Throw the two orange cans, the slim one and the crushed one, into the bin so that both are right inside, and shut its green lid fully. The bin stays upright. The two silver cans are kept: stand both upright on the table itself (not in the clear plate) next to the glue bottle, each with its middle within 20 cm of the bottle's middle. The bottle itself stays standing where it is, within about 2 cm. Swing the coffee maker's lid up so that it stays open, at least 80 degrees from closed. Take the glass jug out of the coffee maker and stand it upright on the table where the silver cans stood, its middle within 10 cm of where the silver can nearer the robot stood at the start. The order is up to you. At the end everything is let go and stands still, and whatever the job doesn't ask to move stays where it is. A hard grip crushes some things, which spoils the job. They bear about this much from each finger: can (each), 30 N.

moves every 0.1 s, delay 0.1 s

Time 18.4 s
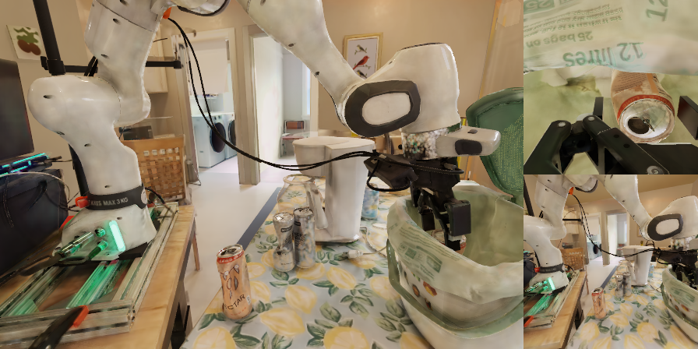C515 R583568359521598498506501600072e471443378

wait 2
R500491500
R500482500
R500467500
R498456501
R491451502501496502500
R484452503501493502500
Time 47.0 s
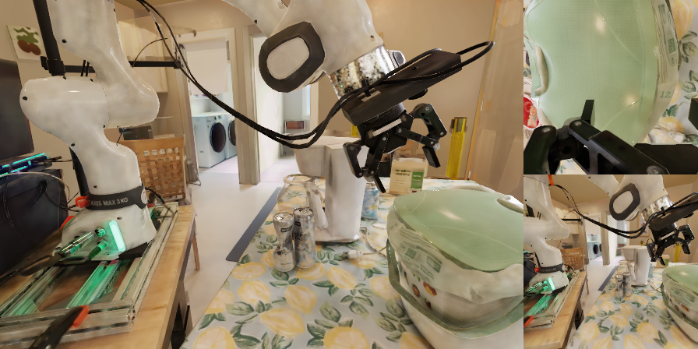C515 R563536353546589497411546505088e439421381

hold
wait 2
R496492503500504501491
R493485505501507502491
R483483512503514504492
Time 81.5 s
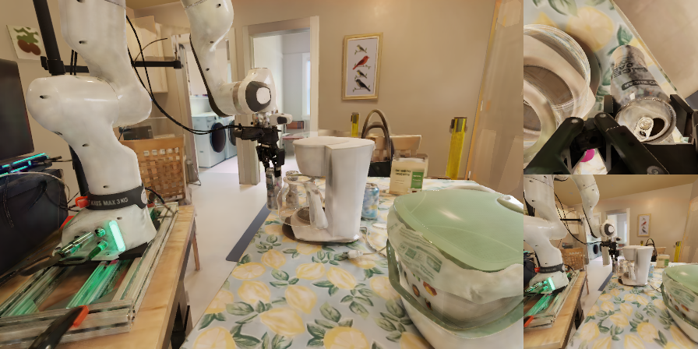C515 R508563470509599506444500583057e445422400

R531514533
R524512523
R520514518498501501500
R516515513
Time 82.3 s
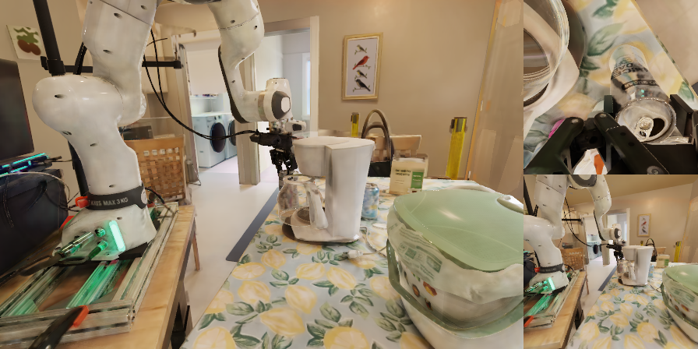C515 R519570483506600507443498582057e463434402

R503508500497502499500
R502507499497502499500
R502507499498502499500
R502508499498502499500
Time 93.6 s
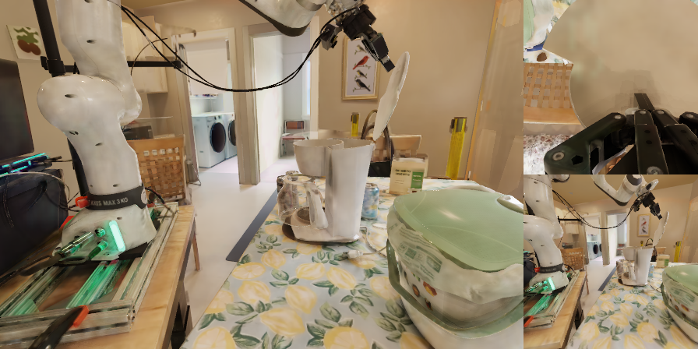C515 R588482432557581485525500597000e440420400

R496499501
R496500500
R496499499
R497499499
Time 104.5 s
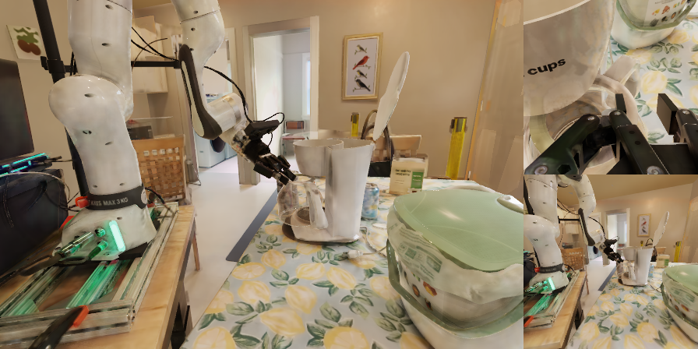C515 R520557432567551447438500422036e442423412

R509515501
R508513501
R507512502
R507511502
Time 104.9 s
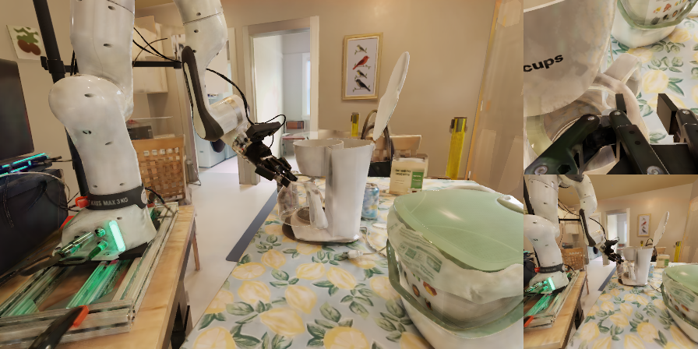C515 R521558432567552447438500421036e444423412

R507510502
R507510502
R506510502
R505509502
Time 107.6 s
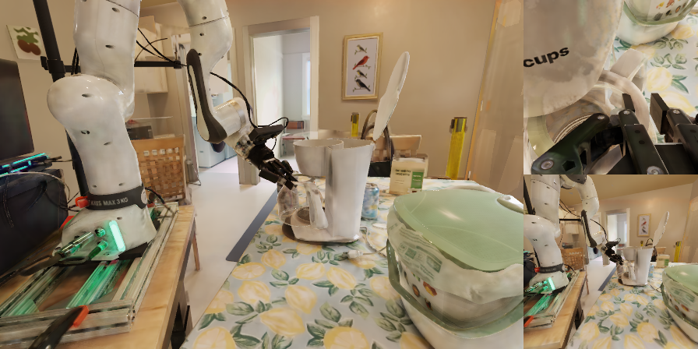C515 R523560432567552447437500422018e448425412

R500501501500500501488
R500501501500500501493
R500501501500500501493
R500501501500500501493
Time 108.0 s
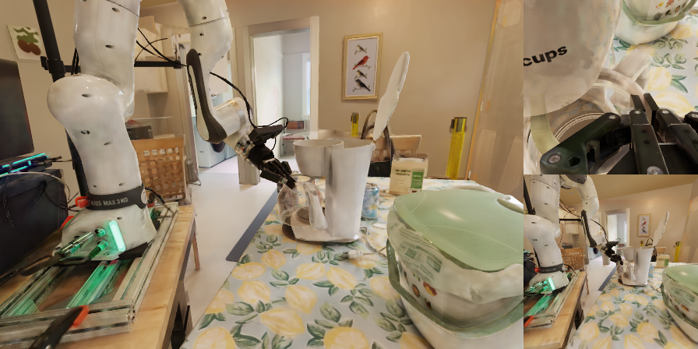C515 R522561432566552447437500422007e448425412

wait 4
R501497501
R501494501
R501494501
R501494501
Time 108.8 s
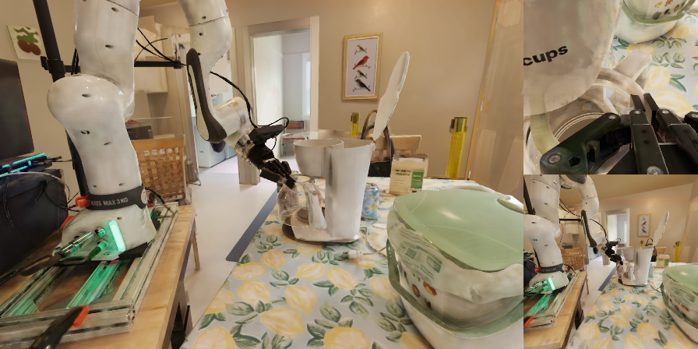C515 R522561432566553446437499422007e447425412

R502494501
R502494500
R503494500
R503494500
R503494500
R502494500
R502495499
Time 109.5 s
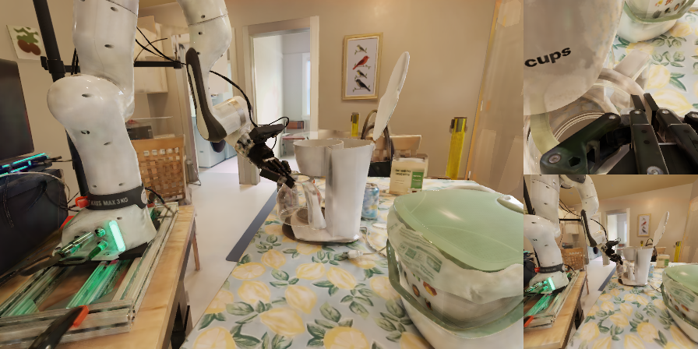C515 R522560432565554447437499422007e447425412

R501496499
R500498499
hold
hold
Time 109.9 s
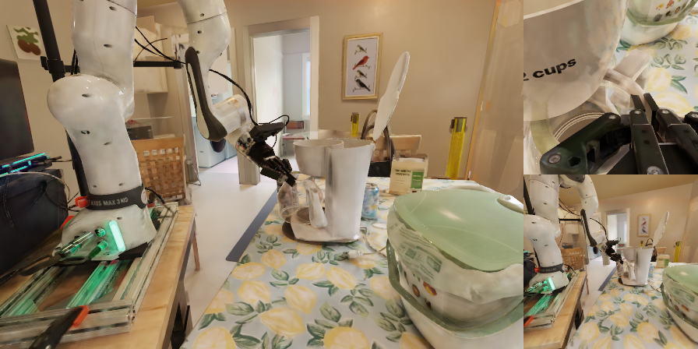C515 R523559432566553447437500422007e446424411

hold
hold
hold
hold
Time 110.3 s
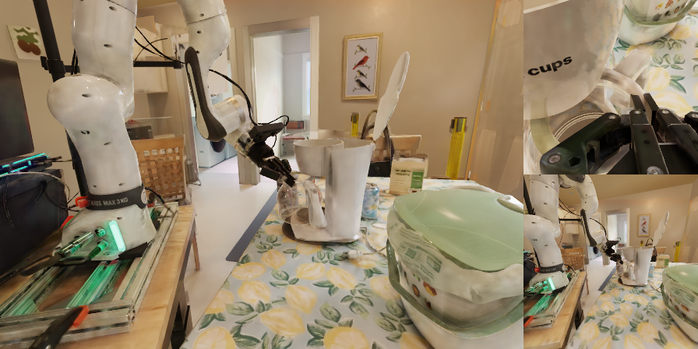C515 R522559432566553447437499422007e446424411

hold
R493500496
R485500492
R476499487
R469499484
R467498480
R467497477502502498493
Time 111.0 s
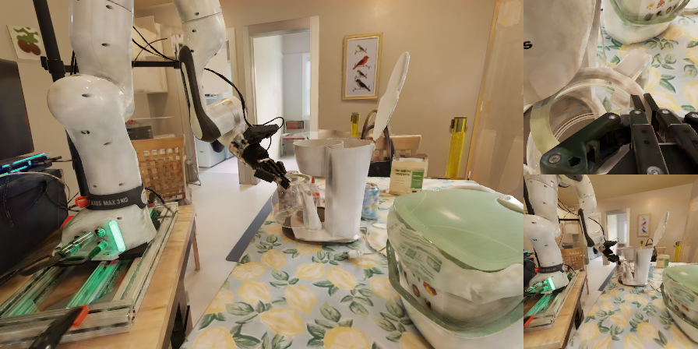C515 R517560428566553446438497422007e443423411

R471497470503504498493
R475496465503506498493
R481496460503507498493
R486497456503508499493
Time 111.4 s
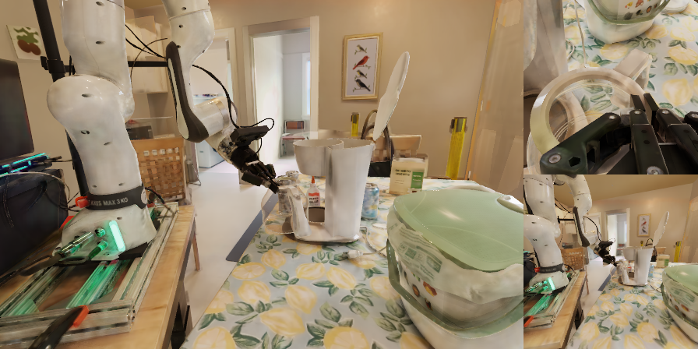C515 R509559420565552444436497423007e437420409

R490497454503509499493
R492498454503509499493
R493498455503508499493
R493499456503507498493
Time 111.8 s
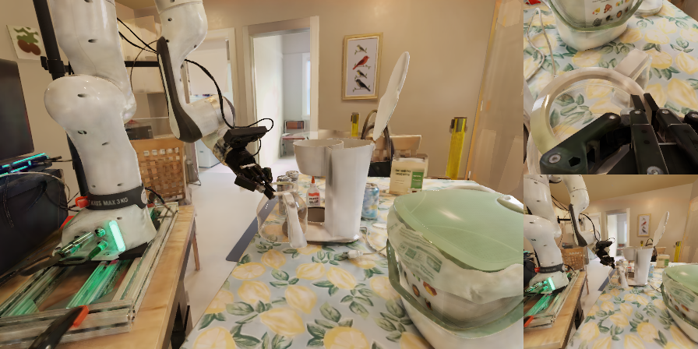C515 R505559406560552439430497429007e432418406

R494503460503506498493
R495507464503505498493
R497515475503504498493
R499523484503502499493
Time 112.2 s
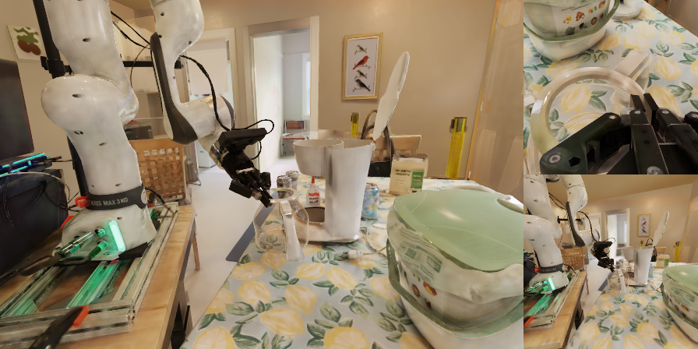C515 R503559393556552435426497433007e430417404

R500529493503501499493
R501533498
R502531500
R505528500
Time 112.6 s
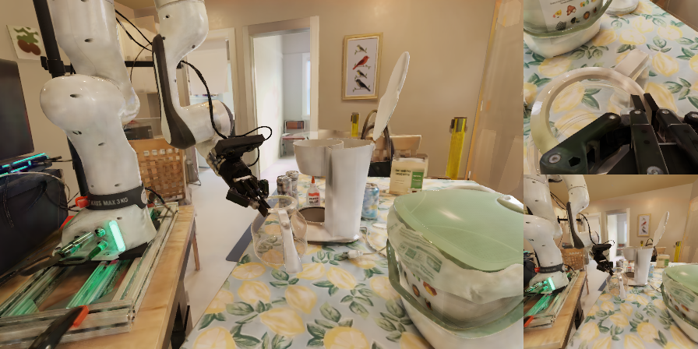C515 R501564390556553436426499433007e434418403

R508524501
R509521501
R508518501
R507517500
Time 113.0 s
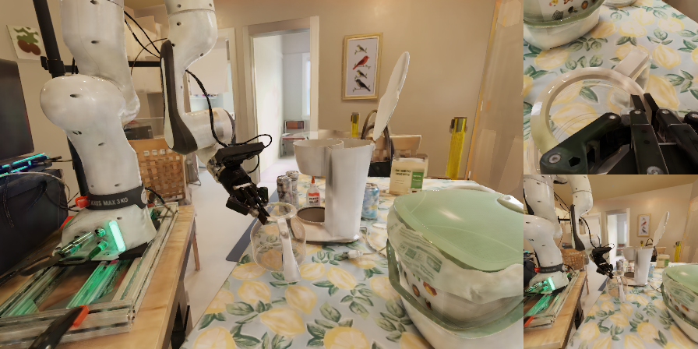C515 R501568390556553436425499433007e441421404

R507517500
R507518500
R507516500
R506513500
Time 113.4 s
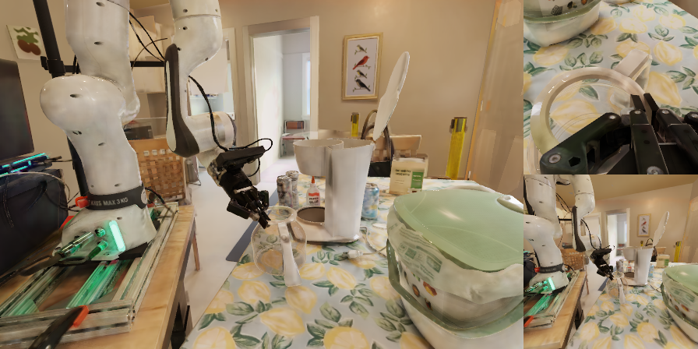C515 R501571390556554436425499434007e445422404

R506510500
R506508500
R506507500
R506507499500501498529
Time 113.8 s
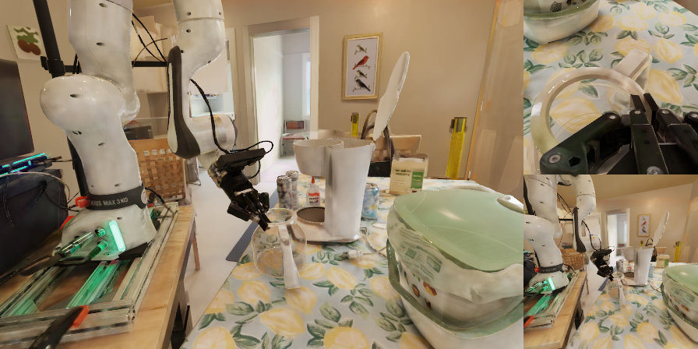C515 R501573390555554436425499434007e447423404

R505507500500501498529
R503506500500501499528
R499507501501501501519
R497506501501500502509
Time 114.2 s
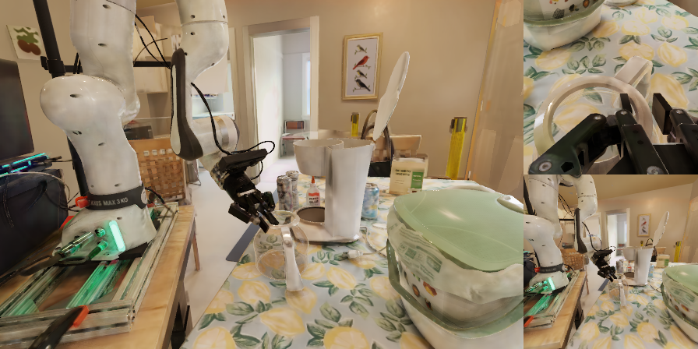C515 R504573390557552436425501434027e449425404

R497504501
R497502501
R498501501
hold
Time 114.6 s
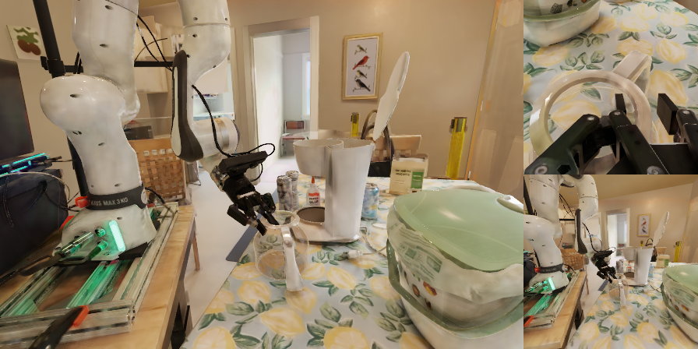C515 R503574390556552436424500434036e451425404

hold
hold
hold
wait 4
R500498499
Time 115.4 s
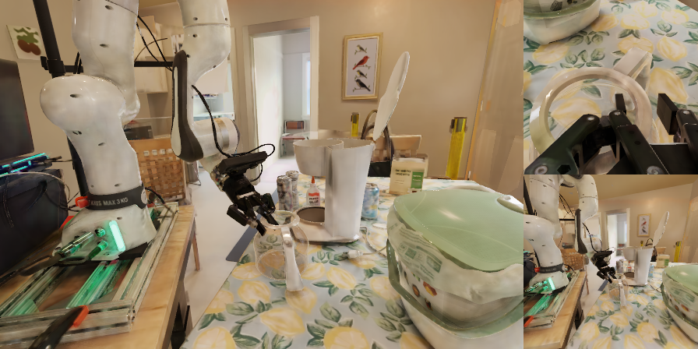C515 R503575390555553436425500434036e451425404

R500498499
R500498499
R500498499
R500498499
R500498500
R500498500
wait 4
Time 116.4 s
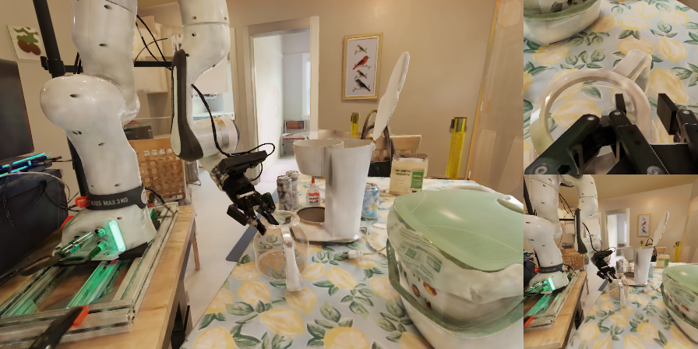C515 R503574390556553436425500434036e450425404

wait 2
R497494504
R493489507
R489479512
R486471516
R485463518
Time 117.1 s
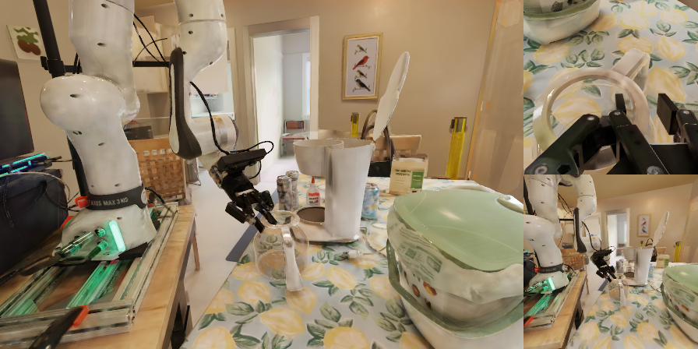C515 R501573392555554436424500434036e446423404

R485458517
R485456515
R486454513
R489465508499500498540
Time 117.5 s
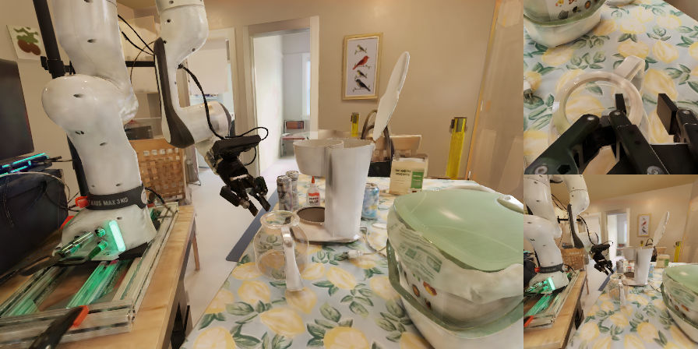C515 R498563397555554436424500435036e432418405

R493476504499500498540
R495488500499500499540
R495496499499500501539
R495500500499501501530
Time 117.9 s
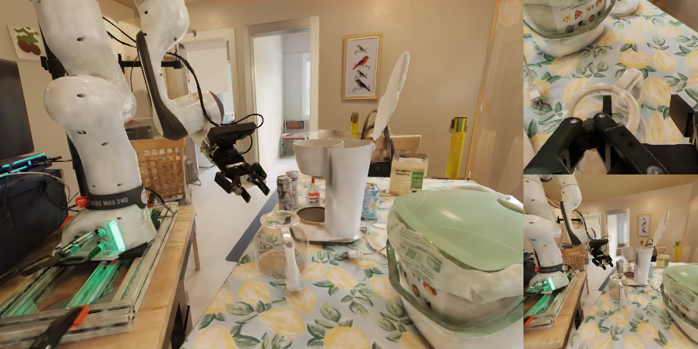C515 R496556399557553437425501434063e419415404

R496501501499501501520
R498500502499501501510
hold
hold
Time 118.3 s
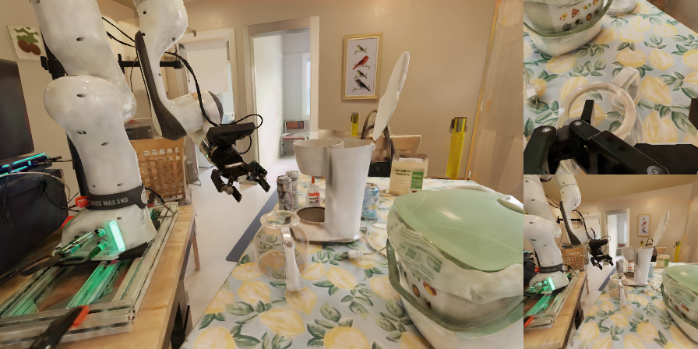C515 R495556398556553436425500434088e419415404

hold
R502499500
R502499500
R502499500
R502499500
hold
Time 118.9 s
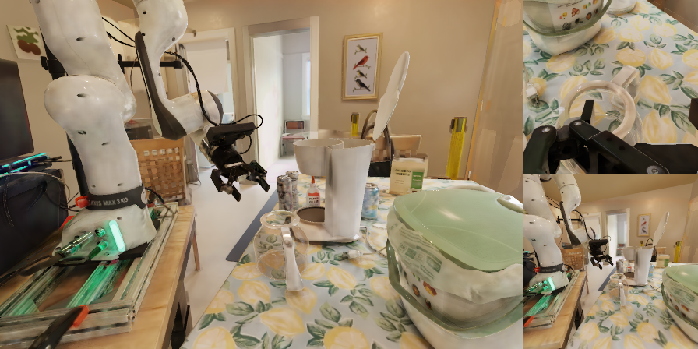C515 R495556399556553436425500434088e419415404

hold
hold
hold
hold
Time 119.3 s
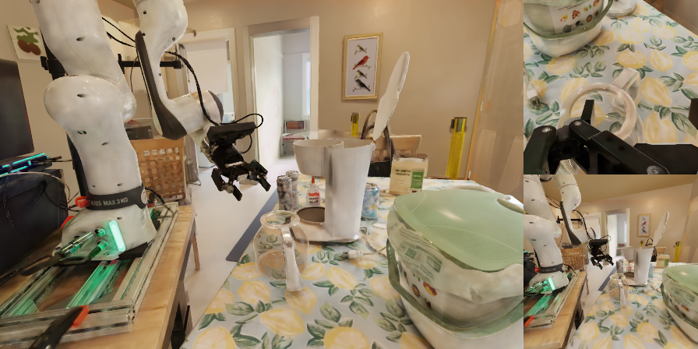C515 R496555399556553436425500434088e419415404

hold
hold
hold
hold
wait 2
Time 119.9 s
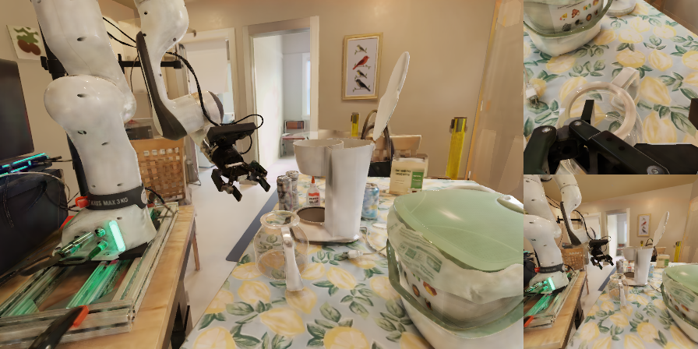C515 R496556399555553436424499434088e419415405

hold
hold
hold
hold
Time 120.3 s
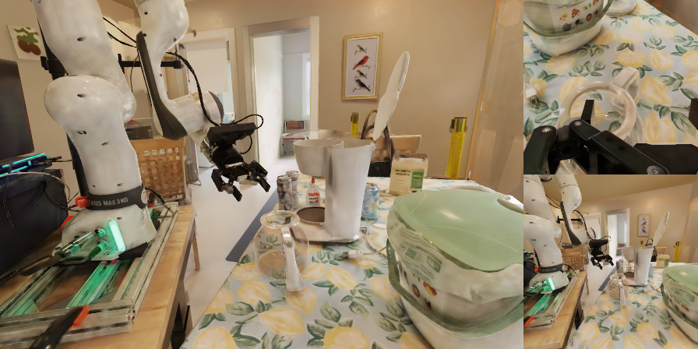C515 R496556399555553436424499434088e420415405

hold
hold
hold
hold
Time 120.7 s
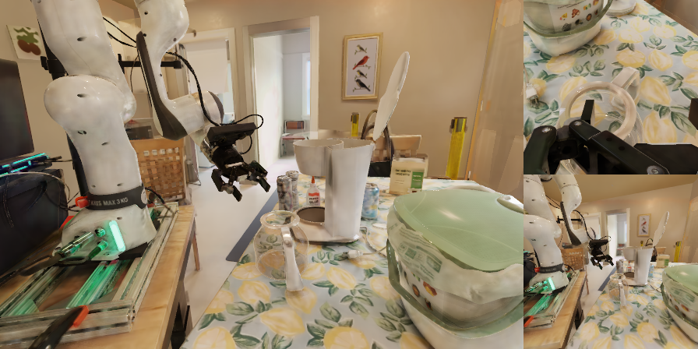C515 R496556399555553436424499434088e420415405

hold
hold
hold
hold
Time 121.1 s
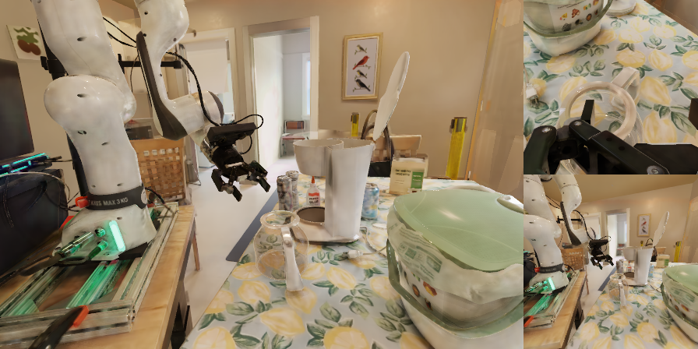C515 R496556399555553436424499434088e420415405

done
